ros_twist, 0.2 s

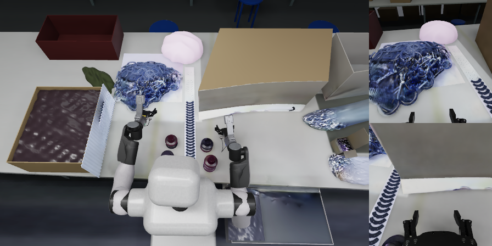R 472 -233 161, 82 8 -57, 11 -99 3, 70. L 577 221 172, 82 -11 -56, -14 -99 0, 70. Camera -112 -23 1326, 46 2 -89, 2 -100 -1

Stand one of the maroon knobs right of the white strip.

right_twist: {linear: {x: -0.010, y: 0.048, z: -0.005}, angular: {x: -0.01, y: 0.04, z: 0.08}}
right_gripper: {position: 0.070}
left_twist: {linear: {x: -0.004, y: 0.001, z: -0.001}, angular: {x: 0.04, y: 0.03, z: -0.12}}
left_gripper: {position: 0.070}
